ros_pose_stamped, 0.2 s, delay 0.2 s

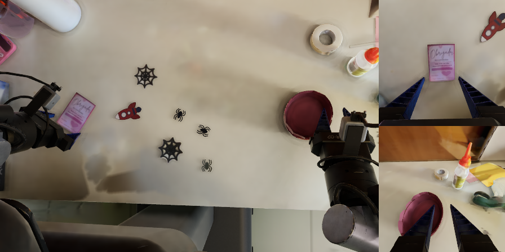R 267 -423 61, 85 1 -53, 1 -100 0, 42. L 240 248 20, 22 -15 -97, -55 -83 0, 90. Camera 176 -210 842, 7 15 -99, 1 -99 -15
right_pose: {position: {x: 0.2669, y: -0.4225, z: 0.0607}, orientation: {x: -0.875, y: -0.004, z: -0.484, w: 0.001}}
right_gripper: {position: 0.0416}
left_pose: {position: {x: 0.2396, y: 0.2485, z: 0.0201}, orientation: {x: 0.949, y: -0.286, z: 0.126, w: 0.039}}
left_gripper: {position: 0.0901}

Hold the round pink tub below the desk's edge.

right_pose: {position: {x: 0.2740, y: -0.4218, z: 0.0454}, orientation: {x: -0.875, y: -0.002, z: -0.485, w: 0.002}}
right_gripper: {position: 0.0404}
left_pose: {position: {x: 0.2387, y: 0.2485, z: 0.0134}, orientation: {x: 0.950, y: -0.282, z: 0.127, w: 0.038}}
left_gripper: {position: 0.0897}
